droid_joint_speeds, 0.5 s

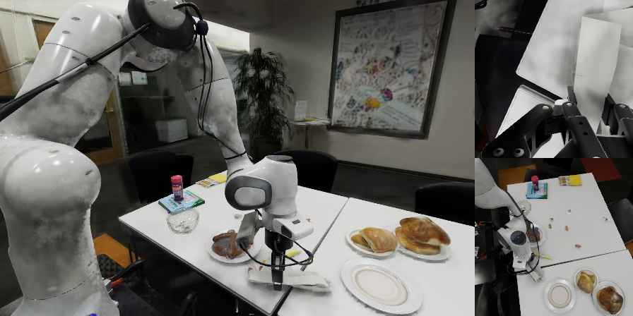R joints 3 32 -27 -139 36 162 11, 377 -250 21, -10 -5 -99, 92 37 -11, 29. Camera -99 -463 534, 78 55 -29, 57 -82 -3

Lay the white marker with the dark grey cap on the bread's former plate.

[0.00, 0.01, 0.00, 0.00, 0.00, 0.00, 0.00, 0.50]
